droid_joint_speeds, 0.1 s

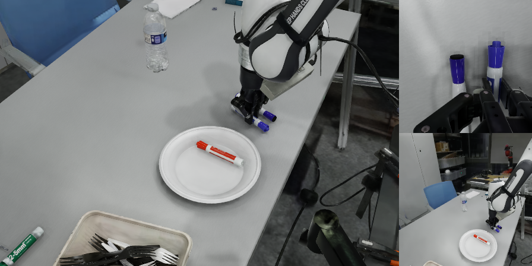R joints -17 31 0 -126 -2 157 9, 525 -150 16, -1 0 -100, 39 92 -1, 17. Camera 309 618 732, 30 -65 -70, -91 -42 0

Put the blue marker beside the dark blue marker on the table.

[0.00, -0.01, -0.01, -0.01, 0.01, 0.00, -0.01, 1.00]
